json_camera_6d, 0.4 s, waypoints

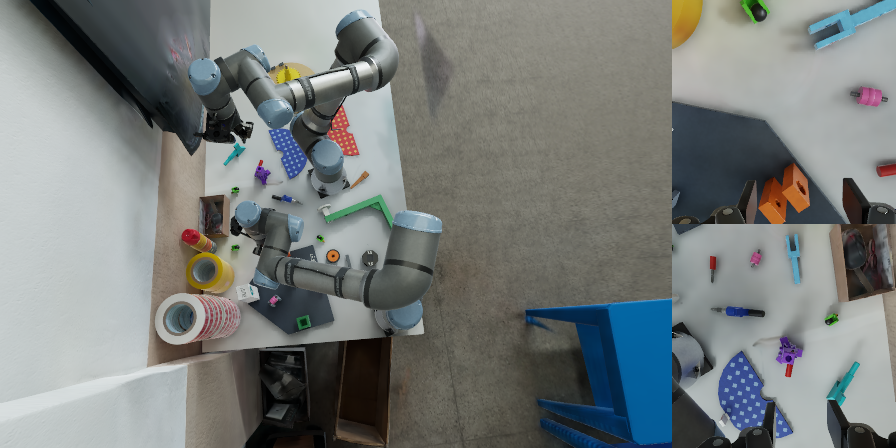R -315 -272 1150, 0 27 96, -100 -9 2, 39. L -243 70 1316, 3 33 95, 34 -89 30, 62. Camera 1429, 0 -26 -96
{"right": {"position": [-0.315, -0.272, 1.150], "rotation": [-0.092, 0.959, -0.268, -0.996, -0.090, 0.021], "gripper": 0.039}, "left": {"position": [-0.243, 0.070, 1.316], "rotation": [-0.938, -0.317, 0.140, 0.345, -0.891, 0.296], "gripper": 0.062}}

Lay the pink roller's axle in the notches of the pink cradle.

{"right": {"position": [-0.315, -0.272, 1.150], "rotation": [-0.093, 0.959, -0.269, -0.996, -0.091, 0.021], "gripper": 0.040}, "left": {"position": [-0.266, -0.007, 1.401], "rotation": [-0.859, -0.480, 0.176, 0.510, -0.830, 0.225], "gripper": 0.062}}
